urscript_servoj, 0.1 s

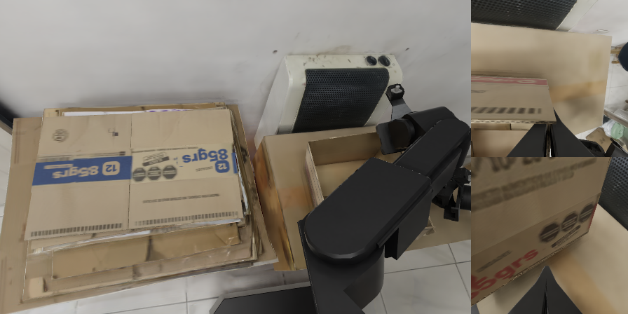R joints -18 42 28 -82 -38 41 32, 437 -223 135, 41 61 -67, 84 -55 2, 0. L joints 61 10 -69 54 86 54 -47, 550 -143 208, 27 -33 -90, 2 -94 35, 2. Camera 315 322 733, 38 -15 -92, -12 -99 11
servoj([-0.3161, 0.7320, 0.4928, -1.4239, -0.6582, 0.7162, 0.5541]) # right
rq_move(255) # right
servoj([1.0631, 0.1725, -1.2052, 0.9365, 1.4976, 0.9419, -0.8217]) # left
rq_move(250) # left

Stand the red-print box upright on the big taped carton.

servoj([-0.3113, 0.6800, 0.4918, -1.4291, -0.6305, 0.7023, 0.5672]) # right
servoj([1.0867, 0.1701, -1.2318, 0.9345, 1.5431, 0.9477, -0.7994]) # left
rq_move(255) # left
